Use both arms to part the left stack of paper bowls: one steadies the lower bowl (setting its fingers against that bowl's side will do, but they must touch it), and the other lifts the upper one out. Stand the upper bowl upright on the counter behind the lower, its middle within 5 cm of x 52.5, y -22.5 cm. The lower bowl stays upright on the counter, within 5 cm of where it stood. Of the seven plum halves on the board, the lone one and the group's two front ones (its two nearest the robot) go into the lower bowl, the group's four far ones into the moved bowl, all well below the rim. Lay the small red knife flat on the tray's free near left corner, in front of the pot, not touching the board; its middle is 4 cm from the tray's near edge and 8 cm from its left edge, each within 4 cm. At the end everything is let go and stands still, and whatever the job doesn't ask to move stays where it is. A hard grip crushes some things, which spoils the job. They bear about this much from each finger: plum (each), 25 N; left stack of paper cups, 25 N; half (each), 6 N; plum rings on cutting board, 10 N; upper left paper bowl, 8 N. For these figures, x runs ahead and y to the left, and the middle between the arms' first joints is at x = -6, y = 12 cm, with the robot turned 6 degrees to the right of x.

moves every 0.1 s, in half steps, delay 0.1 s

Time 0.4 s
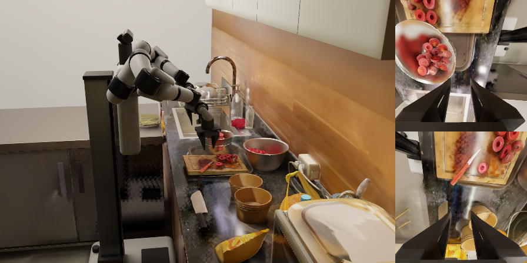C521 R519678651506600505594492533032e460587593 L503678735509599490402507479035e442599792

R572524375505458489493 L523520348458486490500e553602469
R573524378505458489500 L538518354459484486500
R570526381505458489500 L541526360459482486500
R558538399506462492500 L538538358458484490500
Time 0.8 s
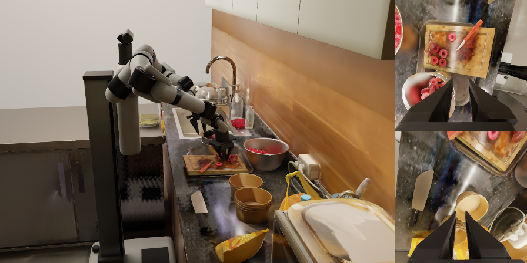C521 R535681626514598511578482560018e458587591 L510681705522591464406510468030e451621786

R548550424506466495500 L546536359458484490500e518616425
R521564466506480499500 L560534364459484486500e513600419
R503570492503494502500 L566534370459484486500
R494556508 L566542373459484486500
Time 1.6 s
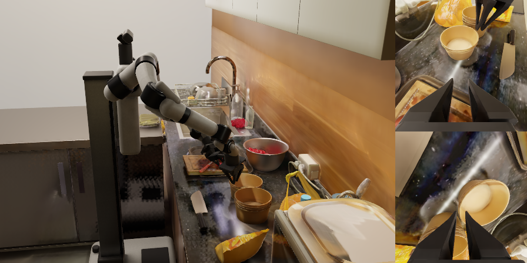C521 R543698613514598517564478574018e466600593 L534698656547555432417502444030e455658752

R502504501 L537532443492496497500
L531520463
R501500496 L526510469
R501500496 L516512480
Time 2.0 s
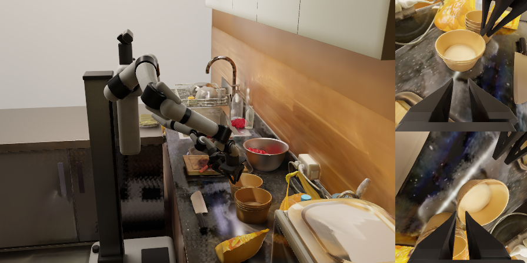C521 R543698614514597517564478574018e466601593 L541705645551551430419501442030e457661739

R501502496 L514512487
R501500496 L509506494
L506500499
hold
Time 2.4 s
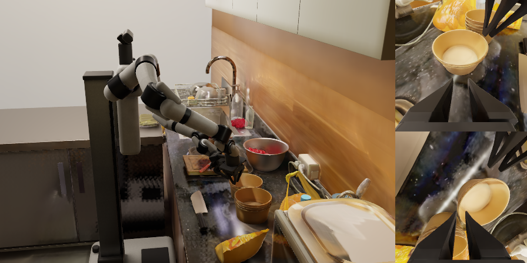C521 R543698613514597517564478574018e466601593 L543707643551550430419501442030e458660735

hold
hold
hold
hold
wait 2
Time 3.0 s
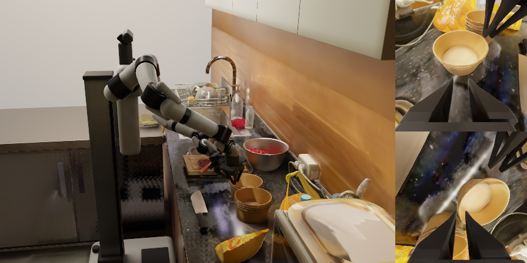C521 R544698613514597517564478574018e467601593 L543706643551550430419501442030e458660735

R501512496 L506504492
R502524494 L511508484
R497528498 L515508479
R494524505 L515502474
R498512506 L511500481
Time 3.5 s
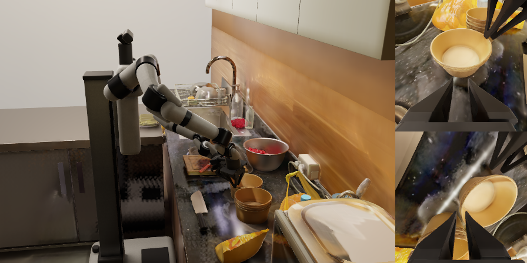C521 R544701612515597517564478573018e467603594 L545709641551550430419501441030e460660732

R501504503 L506498487
R499502502500500500487 L505498493
R499502502500500500487
R496502502
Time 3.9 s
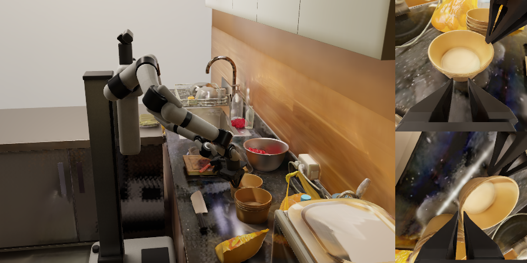C521 R544702612515597517564478573001e468604594 L546709639551550430419501441030e461659729

R496502502
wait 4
R492490497 L495500494
R487478494 L491504489
R489458495 L493504485
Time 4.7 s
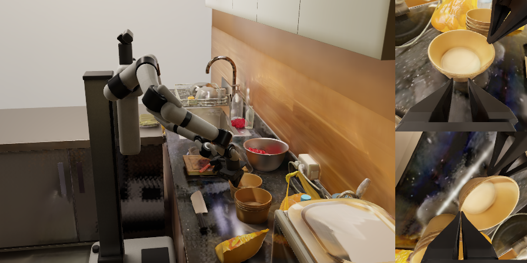C521 R543701611515598517564478573002e467602593 L546709638551550430419500441030e461659729

R497442498 L499500487
R506432502 L502496490
R504436501 L501496491
R500452500 L502500494
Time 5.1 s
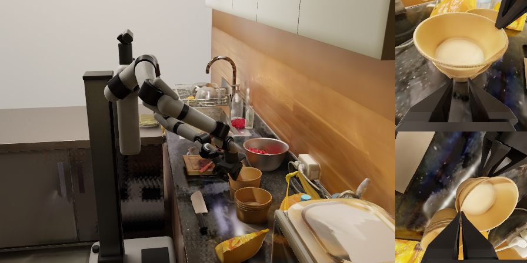C521 R543692611516597517565477573002e464597592 L546709636551550430419500442030e461659727

R500462500 L502500494
R499472502 L501500496
R499474502 L502498497
R499482502
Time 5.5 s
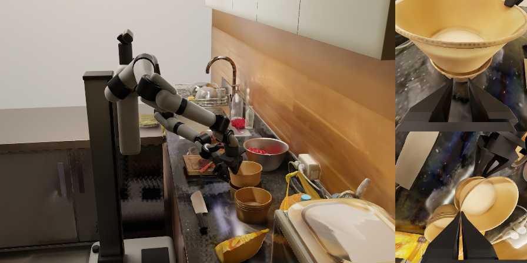C521 R543686611516597517565477573002e462593592 L546709635550550430419500442030e462659726

R501490503
R501494503
R498494503
R499494502
R499494504
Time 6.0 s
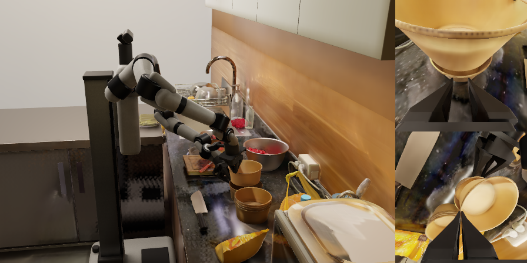C521 R543685611516597517565477573002e462592592 L546709635551550430419500442030e462659726

R501496503
hold
hold
hold
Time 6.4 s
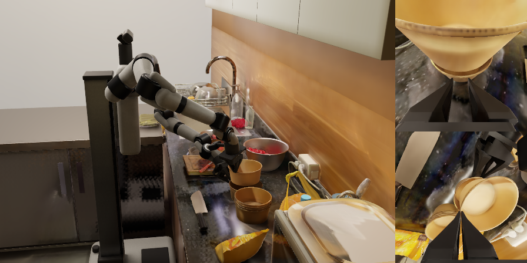C521 R543685611516597517565477573002e462592592 L546709635551550430419500442030e461659727

R515498513500508500500 L486482517
R529498525500518500500 L474466533
R553496546501530498500 L454460556511510505500
R564498566503536499500 L441466571524522507500
R571498576503542499500 L449470570538536505500
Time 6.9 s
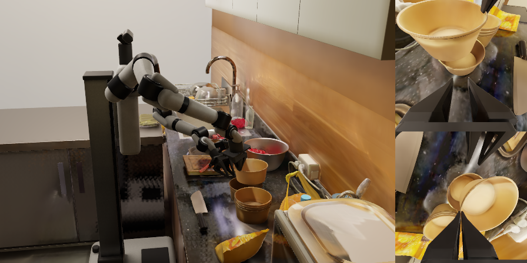C521 R551684617518597513578478559002e466595594 L539701644546555430416503446030e461657738

R575498579502544501500 L453482560549548507500
R576498577502542501500 L454486556555552509500
R576500577503544499500 L456476552551550507500
R563514556503536499500 L458478554553550505500
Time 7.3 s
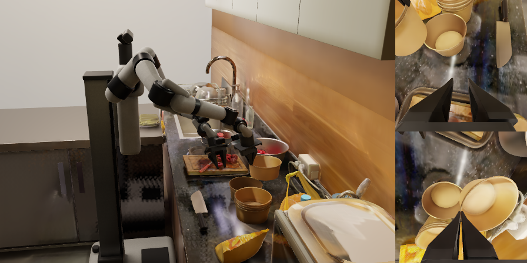C521 R565684632520598508592478532002e474601600 L530698654521579442403511481030e471641749

R546532542503528499500 L457484558554550506500
R524552522500516500500 L462484561555550504500
R508564506500506500500 L463480560555550504500
R501570496 L468486553553546505500
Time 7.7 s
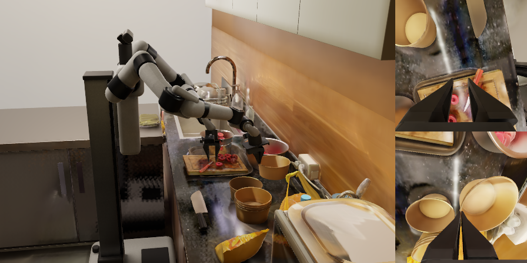C521 R571689639522597507595477521002e481608606 L520696664502594467402507516030e479623750

R501564491 L473490542548544504500
R503550495 L479504530534532504500
R503540502 L482516522520520502500
R503532499 L490530518512508501500
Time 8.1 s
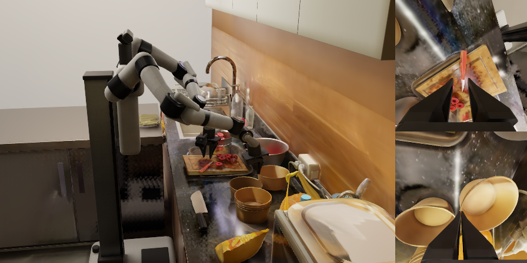C521 R571701638521598507595478520002e482614608 L515696671495600496410497543030e484608744

R502526494 L490538515506502502500
R502516494 L495530504
R503508495 L490528500
R503504495498502499511 L493518500
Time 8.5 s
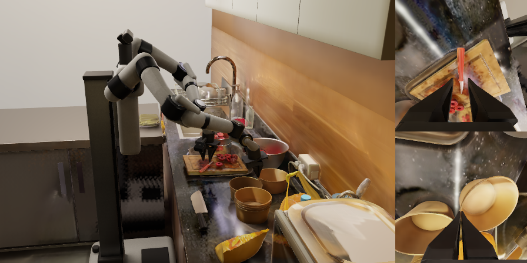C521 R571703638521598507595478520002e483616609 L515701673495600499410496543030e484610743

R503506495498502499511 L496508499
R503506495498502499508 L496504502
R502506494 L496504502
R502504494 L496504502
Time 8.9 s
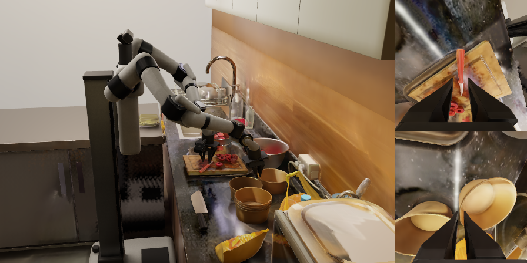C521 R571704638521598507595478521012e483616609 L515702673494600498410496543030e484611742

R501504496 L495504504
R499504497 L498504503
L498502503
L499502502
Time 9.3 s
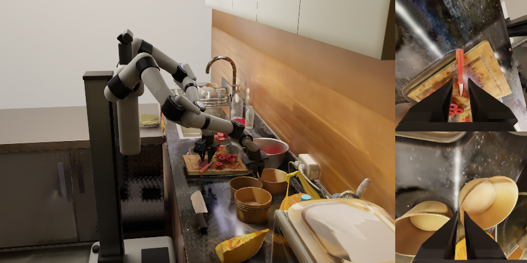C521 R571704638521598506595478520012e483616609 L514702673494600499410495543030e484611742

hold
L498506499
L499508497
L499510494
L498510492
L497510491
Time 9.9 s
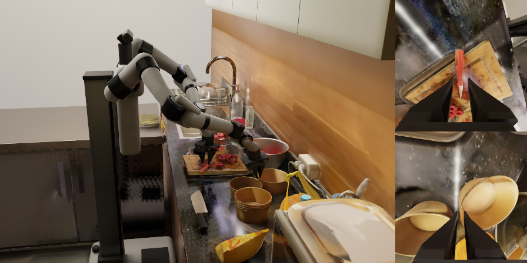C521 R571704638521597506595478520012e483616609 L514704673494600499410495543030e484612742

L497510493
L499510494
L502510497
L499512497
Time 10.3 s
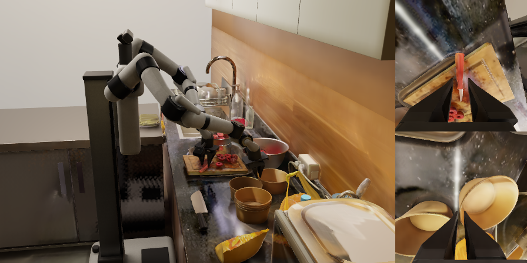C521 R571704638521597506595478520012e483616609 L514706672494600499410495543030e484613741

L499510497
L498510496
L501510496
L501508496
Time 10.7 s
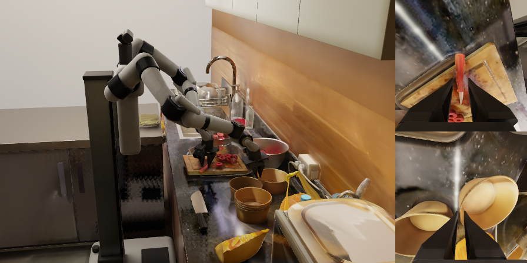C521 R571704638521597506595478520012e483616609 L514708672494600499410495543030e483615740

L499506497
L501506498
L499506497
L499506497
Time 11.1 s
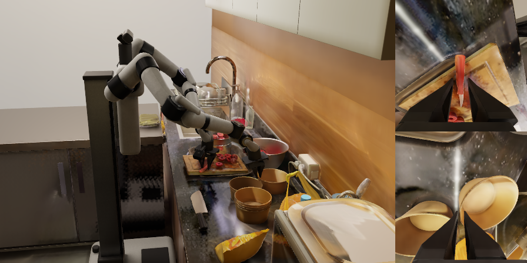C521 R571704638521597506595478520012e483616609 L514709672494600499410495543030e483616740

L500500500
hold
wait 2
R496478499 L499498497500500500479
R493458500 L499496497500500500479
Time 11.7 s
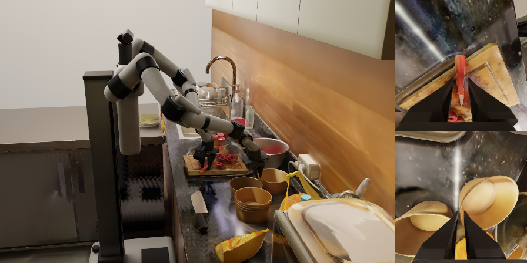C521 R571704638521597506595478520012e482616609 L514710672494600499410495543024e483616740

R488446499 L498496499500500500490
R488440492 L499498502500500500495
R485452494 L501492503500500500495
R483464496 L502484501500498500495
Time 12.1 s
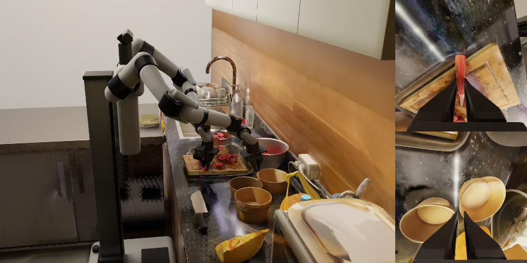C521 R569695638523597507595476520012e480611605 L514710672494600499410495543015e483615740

R487478498 L500472500500498500504
R491484499 L502466501
R494488498 L505470503
R493488500 L505474503
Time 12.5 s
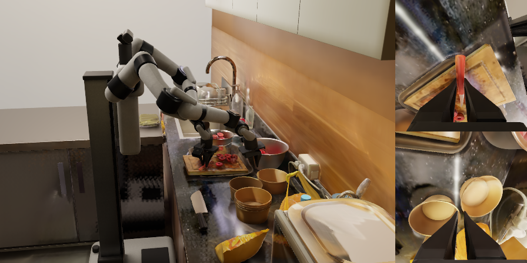C521 R567692638523597506595476520012e479608603 L513706672495600499411496545015e483613741

R496490499 L503480502
R497492501 L502482501
R497494501 L503482502
R498494499 L504480501
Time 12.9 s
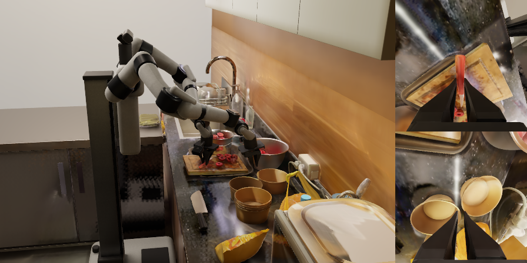C521 R567691638523597506595476520012e478607603 L513704672495600499411496545015e484612741

R497494501 L504478501
R497494501 L502480501
R499496502 L503484502
L503488502
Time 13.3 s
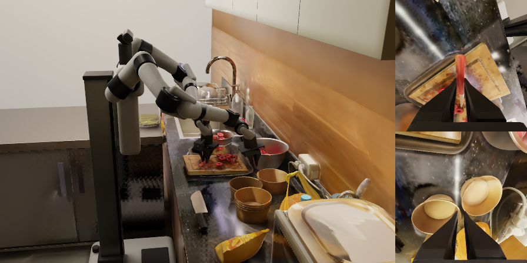C521 R567691638522597506595477520012e478607603 L513701672495600499411496545015e484610742

L502490501
L503492499
L503492499
L503492499
L503494499
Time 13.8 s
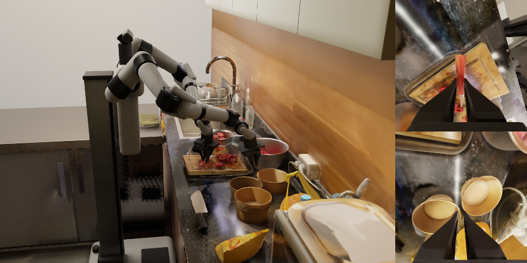C521 R566691638522597506595477520012e478607603 L514701672494600499410495544015e484610742

hold
hold
hold
R486502517499500502534 L493498514498492492500
R472502534499502504534 L487498530498484482500
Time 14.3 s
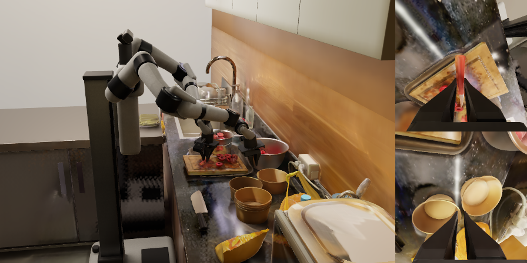C521 R566691638522597506595477520018e478607603 L514700672495600499409496542015e483610743

R446504567499502509521 L476500559498470467500
R432504584496502512500 L467504582497458459500
R423504605498500513500 L450512597495454458500
R422504609499502512500 L452512601495452455500
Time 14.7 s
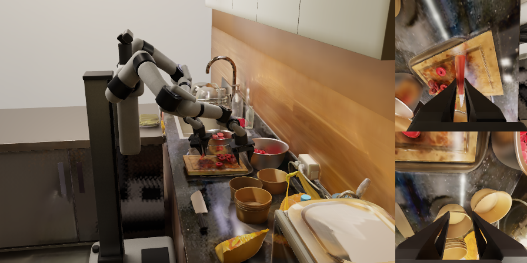C521 R554692650515599503597485518045e479606604 L511696683522597498405522520015e478616754

R421504606496502512500 L454512597495456458500
R420506608498500513500 L451514595495460462500
R434506598499500512500 L452510615498474479500
R445506583499502509500 L449506637498488492500
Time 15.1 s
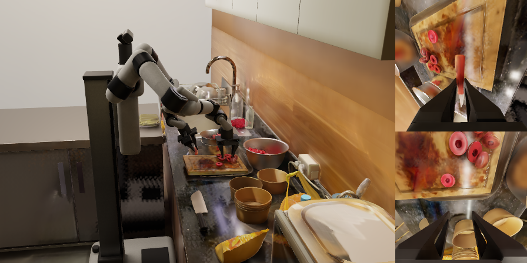C521 R538694670505600501599495516045e483609610 L502698701547588504412547494015e463631769

R461518556 L460518635e427414595
R471530541499498504500 L477524618
R487534522 L506534572
R494538505 L522552545
